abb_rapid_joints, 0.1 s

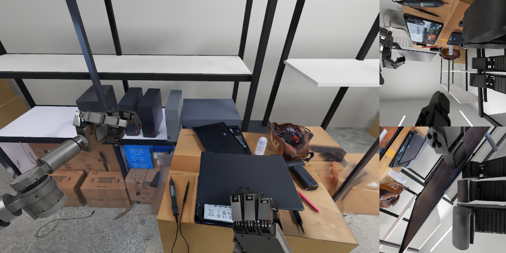R joints -109 89 -141 80 -18 79 101, 348 -160 195, 99 -11 -1, -1 -4 -100, 0, tips -61 -83 121, -59 -91 115, -31 -90 88, -6 -90 64. L joints -128 -49 -38 107 -166 35 -152, 554 199 292, -18 -97 15, 83 -23 -50, 53, tips -57 80 130, -65 137 125, -45 167 130, -11 105 33. Torso joints 248. Base. Camera 54 1 637, 81 -1 -58, -1 -100 0
T_ROB_R: MoveAbsJ [-109.3,88.8,-141.3,80.0,-18.3,79.1,100.5], vmax, fine, tool0;
T_ROB_R: g_MoveTo 0.0;
T_ROB_R: Set_thumb [-61.2,-82.9,120.7];
T_ROB_R: Set_index [-58.9,-91.4,115.2];
T_ROB_R: Set_middle [-31.2,-89.8,88.1];
T_ROB_R: Set_ring [-5.7,-90.1,63.8];
T_ROB_L: MoveAbsJ [-128.3,-49.4,-37.9,106.5,-165.5,34.9,-152.1], vmax, fine, tool0;
T_ROB_L: g_MoveTo 52.7;
T_ROB_L: Set_thumb [-57.3,80.1,130.4];
T_ROB_L: Set_index [-65.4,137.4,125.2];
T_ROB_L: Set_middle [-44.9,167.1,129.7];
T_ROB_L: Set_ring [-11.0,105.1,32.9];
Set_torso [247.5];
Set_base [0.0,0.0,0.0];

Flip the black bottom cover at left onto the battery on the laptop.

T_ROB_R: MoveAbsJ [-109.3,88.8,-141.2,80.0,-18.3,79.2,100.4], vmax, fine, tool0;
T_ROB_R: Set_thumb [-61.4,-83.1,120.6];
T_ROB_R: Set_index [-58.9,-91.3,115.1];
T_ROB_R: Set_middle [-31.3,-89.6,87.7];
T_ROB_R: Set_ring [-5.7,-90.1,63.9];
T_ROB_L: MoveAbsJ [-128.2,-49.4,-37.9,106.6,-165.5,34.9,-152.1], vmax, fine, tool0;
T_ROB_L: g_MoveTo 56.2;
T_ROB_L: Set_thumb [-57.2,80.2,130.2];
T_ROB_L: Set_index [-65.3,137.1,125.1];
T_ROB_L: Set_middle [-44.7,166.8,129.7];
T_ROB_L: Set_ring [-10.9,105.0,33.2];
Set_torso [233.1];
